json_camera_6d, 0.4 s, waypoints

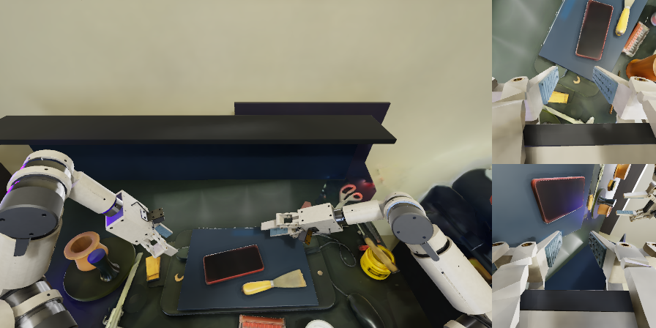R 68 183 597, -82 31 48, -56 -54 -63, 40. L -197 200 546, 34 62 70, 47 54 -70, 50. Base. Camera 676, 0 -79 -62
{"right": {"position": [0.068, 0.183, 0.597], "rotation": [-0.065, 0.785, -0.616, -0.562, -0.538, -0.627], "gripper": 0.040}, "left": {"position": [-0.197, 0.200, 0.546], "rotation": [0.816, -0.568, 0.108, 0.467, 0.537, -0.702], "gripper": 0.050}, "base": [0.000, 0.000, 0.000]}

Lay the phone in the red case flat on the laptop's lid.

{"done": true}
